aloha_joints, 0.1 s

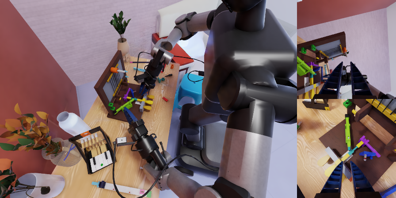R joints -50 -50 64 -112 -42 54 -62, 386 -34 115, 37 42 -83, 75 -66 0, 21. L joints -9 66 -48 -91 38 -59 3, 390 205 282, 69 -67 27, -35 3 94, 21. Camera 220 458 796, 13 -55 -83, -97 -22 -1
[-0.148, 1.155, -0.846, -1.593, 0.660, -1.025, 0.046, 0.20, -0.879, -0.869, 1.124, -1.957, -0.731, 0.939, -1.081, 0.20]

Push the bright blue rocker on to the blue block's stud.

[-0.148, 1.155, -0.846, -1.593, 0.660, -1.025, 0.046, 0.21, -0.887, -0.868, 1.124, -1.939, -0.753, 0.957, -1.072, 0.20]
